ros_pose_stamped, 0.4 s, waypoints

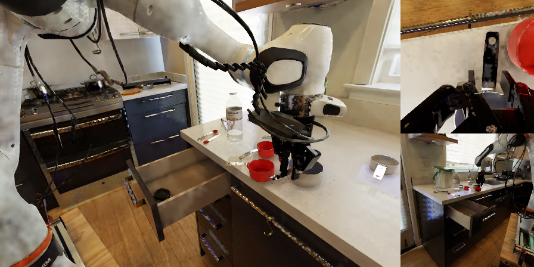R 543 -332 44, -3 1 -100, 42 91 0, 37. Camera 80 -479 372, 64 65 -41, 69 -72 -8
pose: {position: {x: 0.5430, y: -0.3320, z: 0.0444}, orientation: {x: -0.214, y: -0.977, z: -0.002, w: 0.015}}
gripper: {position: 0.0369}

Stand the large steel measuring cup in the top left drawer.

pose: {position: {x: 0.5470, y: -0.3322, z: 0.0386}, orientation: {x: -0.213, y: -0.977, z: 0.002, w: 0.005}}
gripper: {position: 0.0360}
